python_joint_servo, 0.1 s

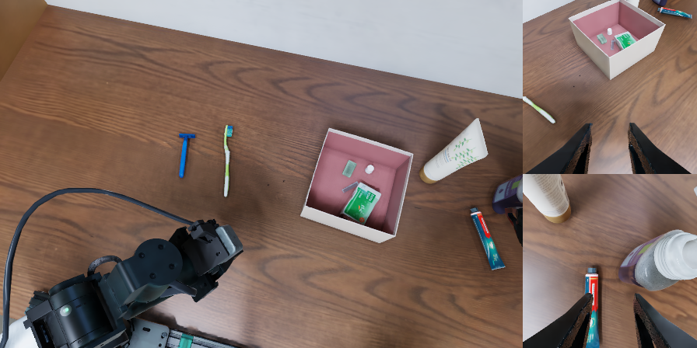R joints -34 111 84 -38 -22 -58, 412 -461 119, 53 8 -84, 42 -89 18, 37. L joints -44 43 32 -25 0 0, 203 62 186, 59 -55 -59, -68 -73 0, 32. Camera 141 -9 760, 33 8 -94, 24 -97 0
right.servo_j([-0.597, 1.935, 1.463, -0.655, -0.385, -1.015])
right.gripper.move(0.037)
left.servo_j([-0.772, 0.753, 0.566, -0.432, 0.000, 0.006])
left.gripper.move(0.032)

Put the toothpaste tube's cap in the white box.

right.servo_j([-0.599, 1.936, 1.459, -0.654, -0.383, -1.018])
left.servo_j([-0.769, 0.748, 0.537, -0.441, 0.013, 0.008])
left.gripper.move(0.034)
